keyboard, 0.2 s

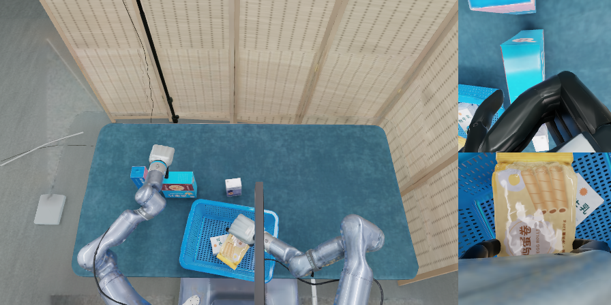R 31 1153 245, -9 98 -20, -83 3 55, 70, tips -9 87 127, -20 144 141, -24 80 86, -35 82 68, -53 81 63. L -249 1063 495, 9 99 -9, 8 9 99, 70, tips 4 81 131, 19 140 143, 23 76 89, 35 81 71, 51 82 61. Camera 1273, -1 88 47, 100 1 0

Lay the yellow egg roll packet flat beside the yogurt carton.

R> d25 r14 w12 e3 x45 L> z6
